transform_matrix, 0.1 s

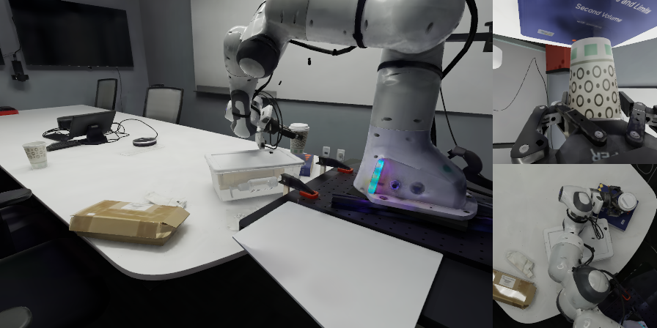R 461 -424 150, -64 -67 -36, 72 -69 1, 80. Camera -113 623 431, 61 -72 -33, -76 -64 0
matrix: 0.261 0.721 -0.642 0.461 0.255 -0.693 -0.675 -0.424 -0.931 0.013 -0.365 0.150; gripper: 0.080

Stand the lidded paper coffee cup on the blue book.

matrix: 0.270 0.709 -0.651 0.466 0.280 -0.705 -0.652 -0.417 -0.921 -0.006 -0.389 0.124
